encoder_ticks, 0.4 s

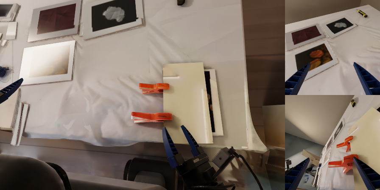R joints 62 -39 16 -136 11 -32 -7, 191 -139 139, 87 49 -7, 15 -39 -91, 102. L joints 18 50 56 -123 -87 -77 -65, 342 411 233, 76 -32 -57, -38 -92 2, 102. Camera 158 -199 699, 24 27 -93, 6 -96 -26
2754,1608,2229,506,2178,1684,1966,102,2253,2615,2687,650,1055,1167,1309,102

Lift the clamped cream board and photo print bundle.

2871,1564,2314,475,1983,1717,1869,102,2253,2615,2687,650,1055,1167,1309,102
